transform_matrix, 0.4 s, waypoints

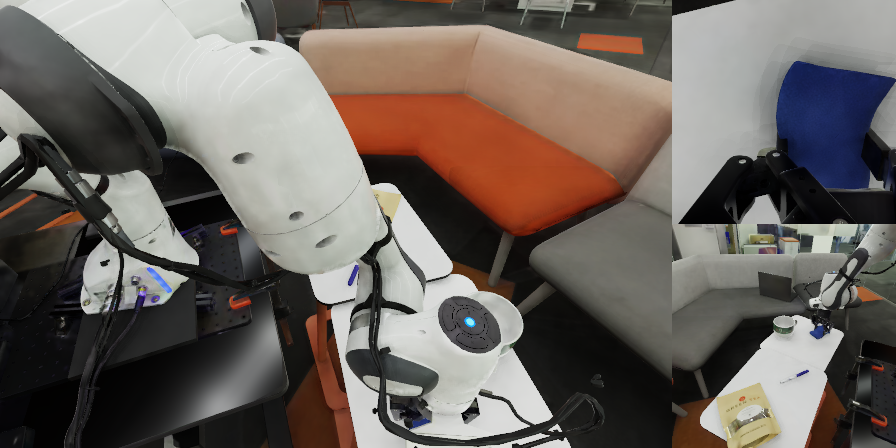R 403 -400 12, -1 0 -100, -92 39 1, 59. Camera 218 -551 699, 20 70 -69, 95 -32 -5
matrix: -0.386 -0.923 -0.005 0.403 -0.923 0.386 0.003 -0.400 0.000 0.006 -1.000 0.012; gripper: 0.059

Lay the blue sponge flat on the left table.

matrix: -0.390 -0.921 -0.007 0.402 -0.921 0.390 0.003 -0.401 0.000 0.008 -1.000 0.027; gripper: 0.018
